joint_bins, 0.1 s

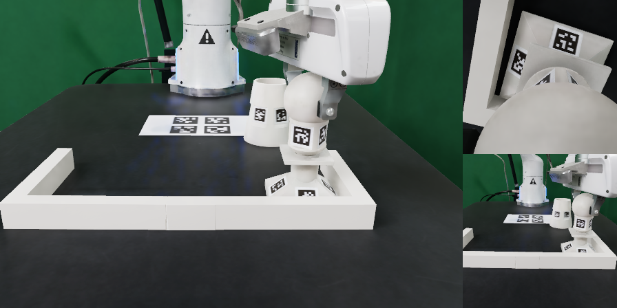R joints 12 29 -2 -114 2 143 -51, 601 99 127, -1 0 -100, -98 -22 0, 60. Camera 1078 -28 240, -93 8 -35, 8 100 2

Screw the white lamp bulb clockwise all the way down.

135 128 120 127 133 129 166 170
